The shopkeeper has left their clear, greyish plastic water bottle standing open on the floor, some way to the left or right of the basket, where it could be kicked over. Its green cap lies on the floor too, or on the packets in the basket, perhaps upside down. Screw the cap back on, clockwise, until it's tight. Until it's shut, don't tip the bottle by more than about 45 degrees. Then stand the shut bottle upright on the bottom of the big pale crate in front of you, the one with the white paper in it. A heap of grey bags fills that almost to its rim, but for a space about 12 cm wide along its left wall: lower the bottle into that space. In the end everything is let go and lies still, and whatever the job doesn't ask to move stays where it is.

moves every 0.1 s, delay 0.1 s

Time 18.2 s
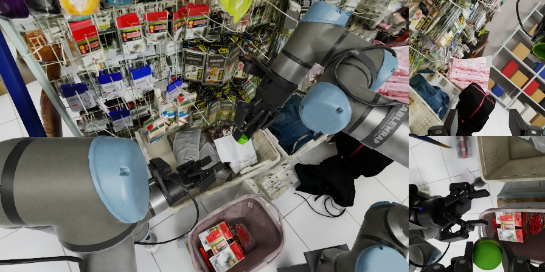C559 R530632324468589467586541530032 L520660322580505560546431444065

R456520503521501477490 L472551499456492495517
R466515502518501484490 L469553499457490495505
R471512502516501488490 L466554500457488495500
R482508501511501493490 L460557499458486496500
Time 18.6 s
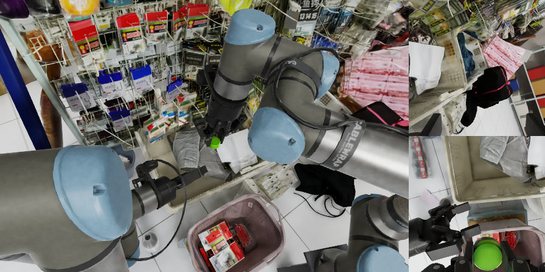C559 R515639325495599491594508534032 L510679322575533557543410495088

R486506501508500495490 L457559497458485496500
R494502501503500498490 L453560491459485496500
R497501500 L451560487460485495500
L451559480463485493500
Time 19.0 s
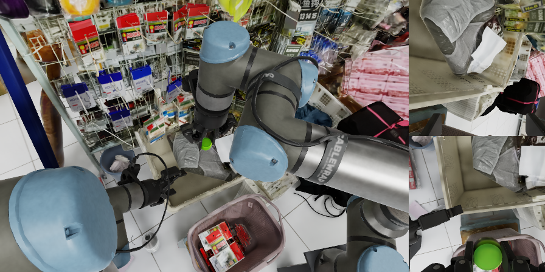C559 R511641325500600500594500535032 L494701320568557546534420549088

L452559476464485491500
L454557470467484488500
L454556467468483486500
L454553463471481483500
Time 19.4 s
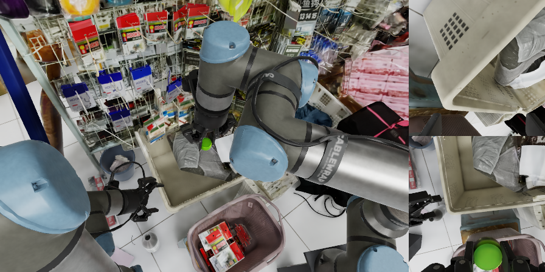C559 R511641325500600500594500535032 L477722311568566532513447584088

L453551461472481482500
L451546459476482482500
L449542458479484482500
L452540455484486483500
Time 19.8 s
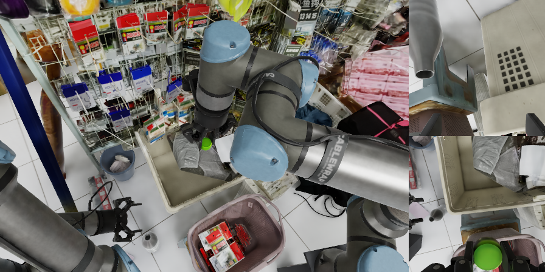C559 R511641325500600500594500534032 L459740296575560527483478596088

L455540453487488484500
L469542459492492488500
L480544468495494490500
L496541482498497494500
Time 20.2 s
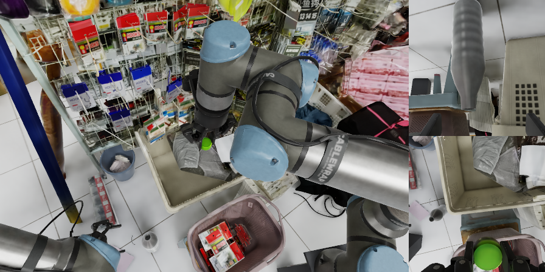C559 R511641325500600500594500534032 L445755281582550529468497595088

L503536490499498496500
L507523497
L506516499
L503506500
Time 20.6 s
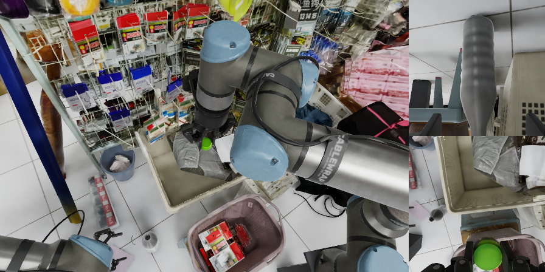C559 R511641325500600500594500534032 L445767277583547530466500594088

L502503501
hold
hold
hold
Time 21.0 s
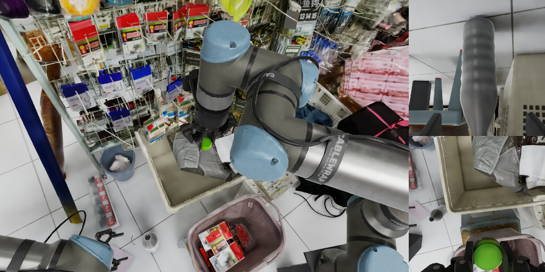C559 R511641325500600500594500534032 L446768277583547530466500594088

hold
L503505502500503500500
L507510504500506500500
L515519508500511500500
L521523510500514500500
L529527511500514500500
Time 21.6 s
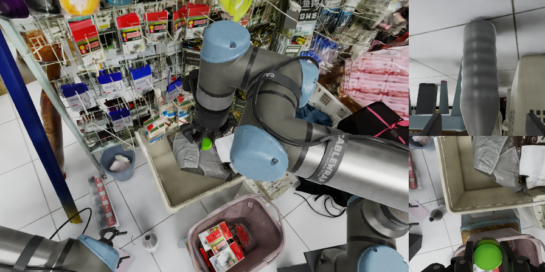C559 R511641325500600500594500534032 L449772279585547523474500597088

L534526510500511500500
L535521507500505500500
L533516505
L526511503
